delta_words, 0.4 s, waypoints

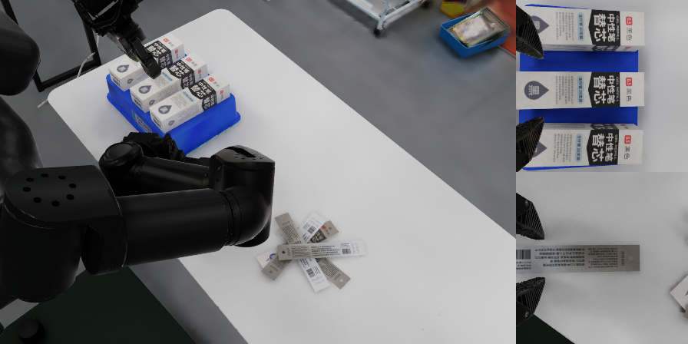R -152 1049 643, 19 98 -5, -21 -1 -98, 45. L -255 902 965, 19 97 17, 67 0 -74, 69. Camera 1064, 0 80 60, 100 -1 0

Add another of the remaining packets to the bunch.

R right 5 up 24 near 1 tipaway 0 open 1 L right 0 close 1
